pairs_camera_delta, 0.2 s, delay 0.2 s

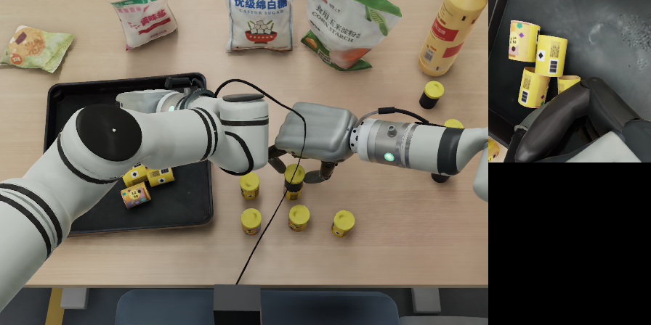R 79 17 845, -22 69 69, -93 -36 7, 29, tips -19 95 120, -35 120 144, -32 75 86, -48 77 74, -62 75 62. L -145 -26 929, 2 65 76, -50 -65 57, 26, tips 2 95 119, 20 121 143, 21 76 82, 37 80 72, 54 79 61. Camera 867, -3 -39 -92

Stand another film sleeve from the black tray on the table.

R: position x=+1 y=+7 z=+10 rotation rx=+0.0 ry=+0.0 rz=-0.1 grip=-7 thumb thumb_x=+0 thumb_y=+0 thumb_z=+1 | L: position x=-2 y=-10 z=-18 rotation rx=+0.0 ry=+0.2 rz=+0.3 grip=-1 ring ring_x=+0 ring_y=+0 ring_z=+0
